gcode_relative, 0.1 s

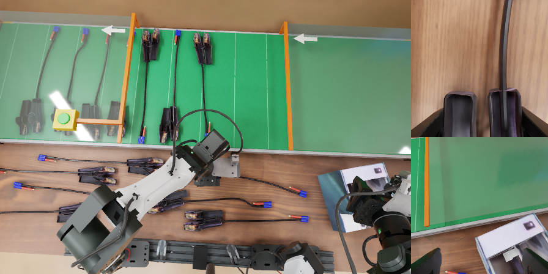R 193 -370 282, 75 -17 -64, -21 -98 1, 65. L 249 -33 24, 2 -31 -95, -100 -4 -1, 56. Camera 145 3 858, 25 -1 -97, 3 -100 2

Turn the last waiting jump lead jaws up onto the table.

T1 G91 G1 X0.0 Y0.0 Z0.0 A0.0 B0.0 C0.0 S66.4
T2 G91 G1 X0.1 Y-0.2 Z0.6 A0.0 B0.0 C0.0 S40.8
